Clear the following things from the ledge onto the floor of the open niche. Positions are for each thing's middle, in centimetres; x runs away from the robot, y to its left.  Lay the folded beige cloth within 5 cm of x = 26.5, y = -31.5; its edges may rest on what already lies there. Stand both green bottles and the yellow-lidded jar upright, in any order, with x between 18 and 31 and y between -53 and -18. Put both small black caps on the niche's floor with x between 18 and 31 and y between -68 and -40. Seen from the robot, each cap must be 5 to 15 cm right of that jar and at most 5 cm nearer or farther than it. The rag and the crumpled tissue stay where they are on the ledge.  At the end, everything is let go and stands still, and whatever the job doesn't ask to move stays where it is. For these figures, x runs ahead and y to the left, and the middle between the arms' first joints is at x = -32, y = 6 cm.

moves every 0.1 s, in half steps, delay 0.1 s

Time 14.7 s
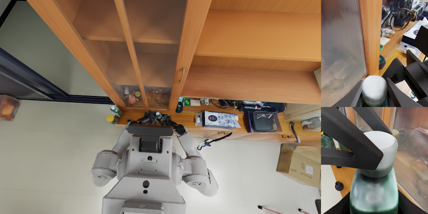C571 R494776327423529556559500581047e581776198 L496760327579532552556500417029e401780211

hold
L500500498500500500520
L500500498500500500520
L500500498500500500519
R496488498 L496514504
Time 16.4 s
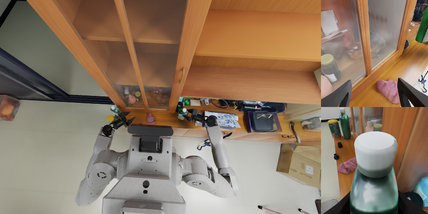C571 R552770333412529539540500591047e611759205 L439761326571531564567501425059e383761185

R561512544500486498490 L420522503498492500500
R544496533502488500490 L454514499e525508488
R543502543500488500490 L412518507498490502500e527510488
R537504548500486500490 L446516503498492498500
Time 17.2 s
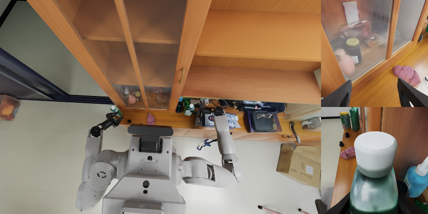C571 R563775344406530519520501598047e617757225 L414765327565532569572501431059e387761182

R527504552500488500490 L442514506500492498500
R524510559502482500490 L398516508500490496500
R516524557500486500490 L369522514500486502500
R507524552500494502490e494500564 L388524511498490502500e497512520
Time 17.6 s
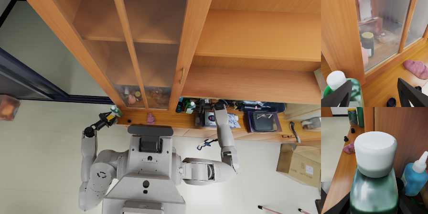C571 R567780352405531509510501600047e617757236 L397768328561531573577501436059e389763183

R500510534e502492536 L435518514498494500500e508522526
R503496512 L459514525500494498500
R512490505 L490516531
R512490505 L506518534
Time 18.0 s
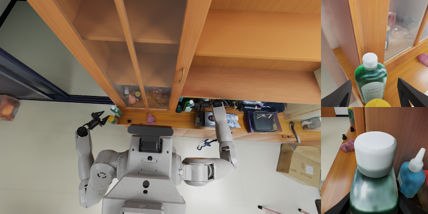C571 R565782355405530508509500600047e616757242 L389771332560531574578500437059e388765187

R508490505e512486503 L509510521
R506494504e512486503 L499502510
R506498504
R502498504 L496502500e508504500
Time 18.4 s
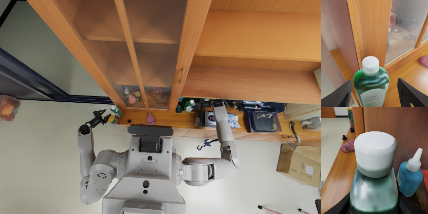C571 R566781356405530509509501600047e617756243 L392772335561530574577499437059e388767190

L496502500e508504500
L496502500
hold
hold
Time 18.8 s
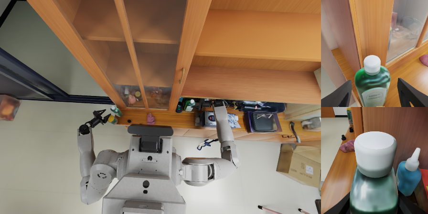C571 R566781356405530509510501600047e617756243 L391772335560531574578500437059e388767191

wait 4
R495510508 L509508515
R487522517 L518514529
R487526517 L527514542
R489522513 L533514546
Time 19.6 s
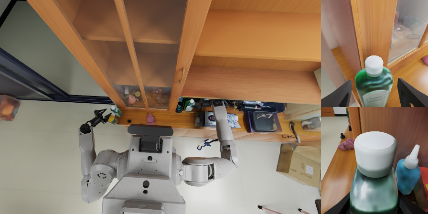C571 R565784358405530509510501600047e617756245 L394775339560531574578499437059e389769194

R494520504e502496508 L522508539
R500520502e506492506 L516504527
R504508500 L509504519
R506506502 L509506515
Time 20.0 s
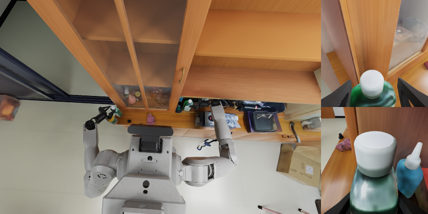C571 R563787359405529509510501600047e616757246 L398777344560531574578499437059e390772199

R502506498 L503502510500498502460
R502506498 L502498506502500502460
R500506498 L500498502500500500460
R500506498 L500498500500500500470
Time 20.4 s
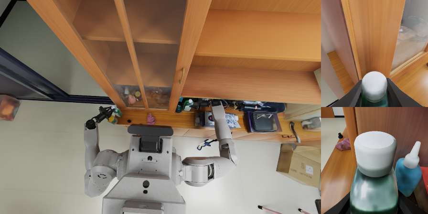C571 R564787359405529509510501600047e616757246 L398777346559531574578499438030e390772200

R500506498 L500498502502500500470
R500506498 L500498502502500502470
R500504498
R502504498
R502504500
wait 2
R500502498500500500523 L500476500
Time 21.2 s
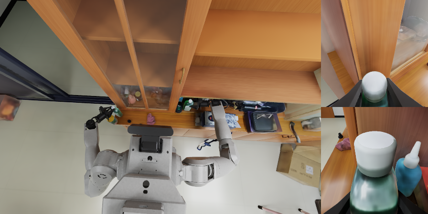C571 R564787359405529509510501600047e616757246 L398777346559531574578500438030e389772199

R500502500500500500523 L500452498
R502502500500500500521 L517440489
R500502498500500498505 L531428482
R522498495e518482499 L566438464504506496490
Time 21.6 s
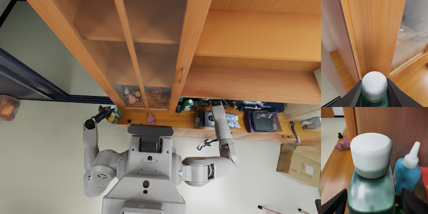C571 R564787359405529509510500600069e617756246 L400771344557534575579501439030e390771197

R544494495e524474499 L589452448502508496490
R567484488 L617460441502510496490
R577478485 L631464442502510496490
R556478463500500500521 L642464455504514496490
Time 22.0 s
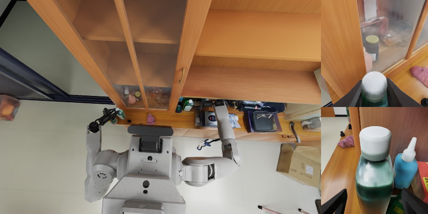C571 R574783358405529509509499600069e621752243 L419765335560534572576500436030e394770191

R532488440498500500521 L644462469504516496490
R498492404496500500512e555438412 L641466485504516496490
R479486383e562418394 L638466496506516498490
R467486392496502498500e552422403 L640468497506516498490
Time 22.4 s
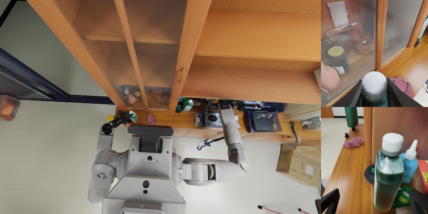C571 R577780346405528510510499599089e627744234 L447763330568534565570499428030e399771190

R460484406498506498500e543430411 L586472497506510498490
R459488426e530446432 L530474498506504496490
R453494427496504500500e524450434 L552480501504504498490
R452494429496504500500e520454439 L554486499504504498490e503510520
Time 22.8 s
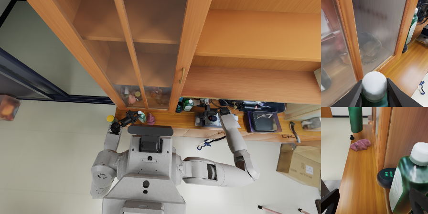C571 R572777336405529514514499599089e633736223 L458762331568535564568501427030e401774194

R461496444e513466451 L546476491504510494490e499506516
R445498447498508500500e507474451 L564476490504510496490
R441500456496510500500 L548488501
R425500451496512500500 L596478490504510494490
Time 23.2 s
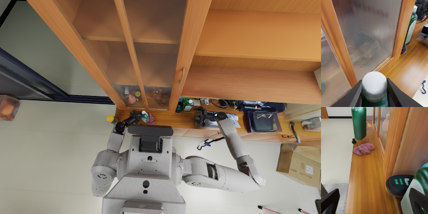C571 R564774329406529519520498598089e635731215 L471763330571535561565501424030e402776197

R435502456496508500500 L569476488504510492490
R411498455496512502500 L574478497504506496490
R387496459498520500500 L590480494504508496490
R367488448498526502500 L586482497506506498490
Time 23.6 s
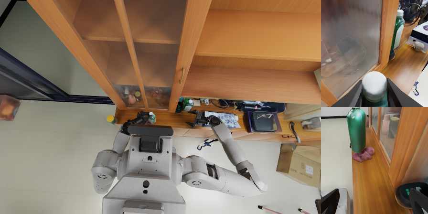C571 R548773323410530530531498595089e632732206 L485763329573536559562501422030e406779201

R362488442498528504500e443552425 L571474490504508492490
R372482446498534504500e431560418 L530478498504502496490
R379476451498540504500 L506484506
R396478466498532504500 L502482502
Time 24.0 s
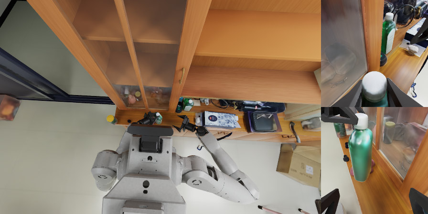C571 R523771314420530551553498584089e622741195 L494762327576534556559500419030e410781203

R415486485498524504500 L506482500
R445494513502514502500 L506482500
R460496527504506502500 L506482498
R481498521 L504484498
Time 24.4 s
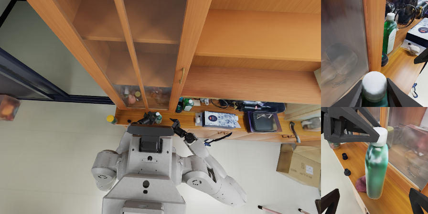C571 R509770312425529559562501579089e611751189 L495762327576534556559500419030e410781204

R497498514 L504488498
L502494500
hold
hold
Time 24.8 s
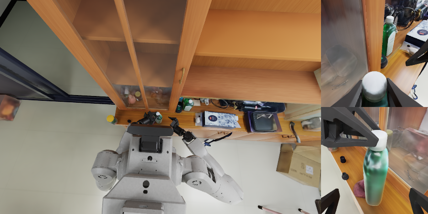C571 R508769314425528560562500578089e609755192 L495760327576532556559500419030e411781204

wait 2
R485512517
R470522532
R451526553
R442518564
R449512553
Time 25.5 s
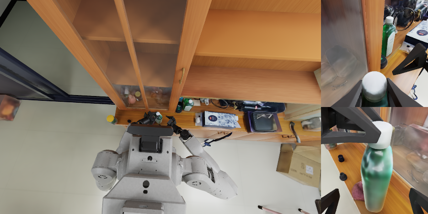C571 R500776320425530559562500579089e604762197 L495760327577532556559500419030e411781204

R465504542
R480502527
R483504517
R493502510500500500460
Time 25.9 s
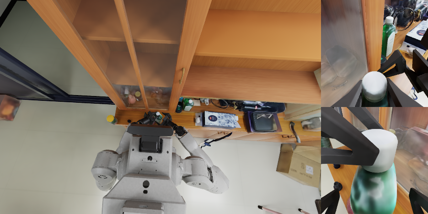C571 R495777326425529560562500578089e597769204 L495760327577532556559500419030e411781204

R496498506500500500460
R498498500500500500460
R498498500500500500460
R500498502500500500460
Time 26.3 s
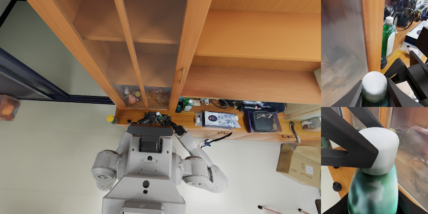C571 R495777327425529560562500578048e597770204 L495760327577532556559500419030e411781204

R500500502500500500460
R500500502500500500460
hold
hold
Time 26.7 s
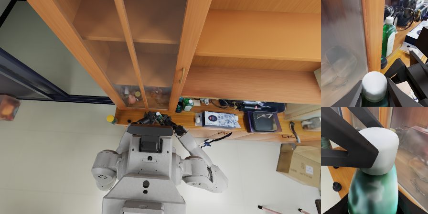C571 R494777327425529559562500578048e597770205 L495760327577532556559500419030e411781204

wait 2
L500500498498500500519
L500500498500500500519
L500500500500502500518
R498488500 L498514500
R519470509506498506490 L475510487
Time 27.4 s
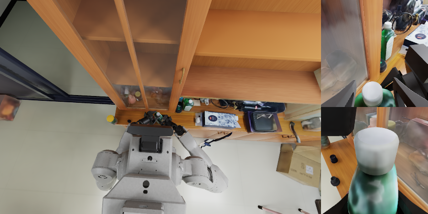C571 R495780327426532559563500578048e598769205 L496758327578530556558501419047e410780203

R543474517 L456498471
R585474511502494500490 L427502450498498502540
R608472491500486498490 L412514437498498500540
R619468477500482496490 L386540435498494500529e442414371
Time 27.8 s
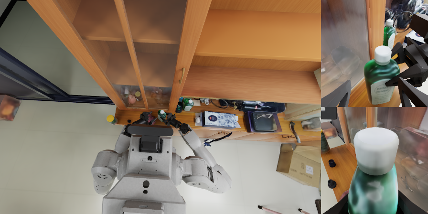C571 R509773329423528557559500580048e605763204 L484757321576530557560501420080e405775194

R581482477498488496490 L419538449496496500509e458432404
R582478473498486498490 L400548444496496500500e461416390
R553480481498488502490 L431538458
R573476479498488500490 L411548453498496502500e479426415
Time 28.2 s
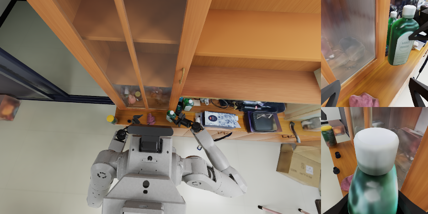C571 R525767326418529550552499586048e618750202 L468762314574530560562501422088e399764179

R557486486498490498490e529456486 L440536466
R577472481500488500490 L415548461498494500500e500438430
R561484484496490498490 L444534469
R587464479498486500490 L420546465496494500500
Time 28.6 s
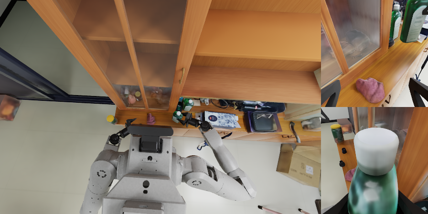C571 R538761323415529544545499589048e625740199 L454768308573529562564502424088e397754168

R610452471496480500490 L395554460498492498500
R633450484498480500490 L363566458498488500500e549462445
R638470498496482498490e504490498 L367576454494490500500e566484458
R622502527496486500490e508508532 L368568466498488496500e563506480
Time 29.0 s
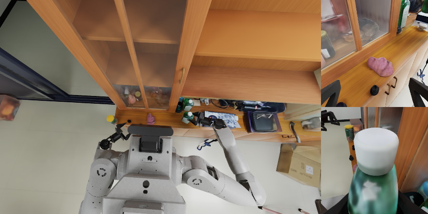C571 R560753319409531529530499595048e630732198 L433777301571529564567501426088e400747159

R606516556498492502490 L360566475500488498500
R580528569498496502490 L365566484500490500500
R560518566500496500490 L420540495e533538522
R544514563 L418540501498494500500e542554533
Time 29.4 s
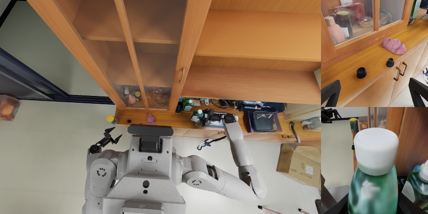C571 R575760329408530524525501597048e633731207 L406789297566530569572501431088e407750159

R541516556502498500490 L452520507502494496500e554554533
R533508542 L474518504
R531504542 L446526509500496500500
R531508544 L448524509e522542539
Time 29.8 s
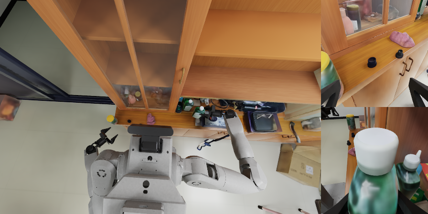C571 R580765336407530522523500597048e635731217 L400792298566526571574499432088e413758165

R529512544500500502490 L462518508e541548540
R531510546e489528543 L451518519504496496500
R531510552 L461524512502496494500
R529506548 L464520506e510526529
